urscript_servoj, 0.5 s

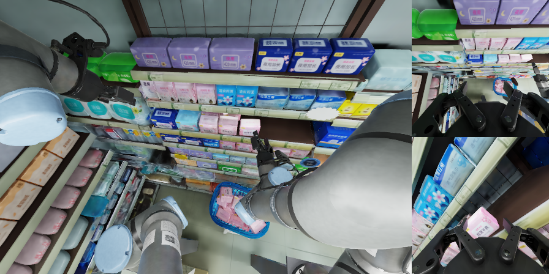R joints -40 -119 -137 -104 -50 226, 557 -113 69, 99 17 -1, 11 -67 -73, 87. L joints -46 -54 -111 -84 71 40, 375 360 427, 47 -1 -88, -1 -100 0, 88. Camera 73 -4 764, 52 19 -83, 20 -98 -10
servoj([-0.6985, -2.0731, -2.3928, -1.8154, -0.8689, 3.9459]) # right
rq_move(1) # right
servoj([-0.8017, -0.9410, -1.9365, -1.4689, 1.2307, 0.6952]) # left
rq_move(0) # left

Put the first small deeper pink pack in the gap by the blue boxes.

servoj([-0.6852, -2.0679, -2.4099, -1.8038, -0.8552, 3.9452]) # right
